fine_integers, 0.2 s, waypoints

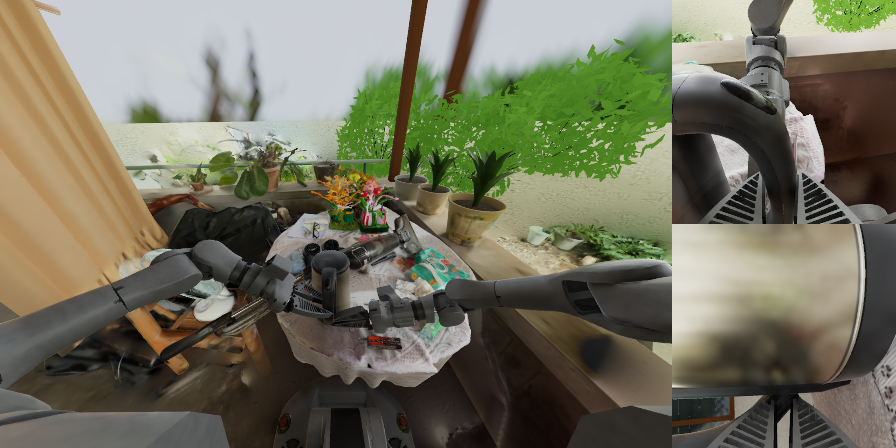R 255 29 57, 4 97 -25, -1 -25 -97, 10. L 230 53 153, -5 -86 -50, -100 6 0, 25. Base. Camera -115 26 625, 87 0 -50, 0 -100 0
25514,2946,5750,-18189,386,-257,1012,22955,5266,15280,15301,-16236,8822,2462,0,0,0

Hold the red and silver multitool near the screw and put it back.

25309,1689,6321,-18194,278,-317,935,22958,5270,15277,15285,-16232,8829,1722,-17,-3,-5
